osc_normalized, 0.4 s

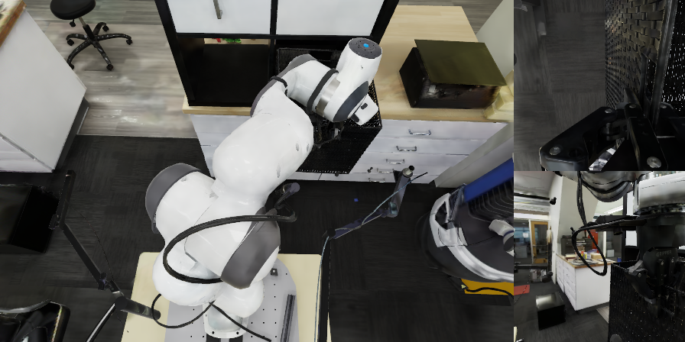R 432 -328 311, 6 0 -100, 100 -5 6, 10. Camera -78 -105 1047, 45 0 -89, 1 -100 0

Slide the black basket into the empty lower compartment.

[-0.003, 0.000, -0.005, 0.000, 0.005, 0.000, 1.00]
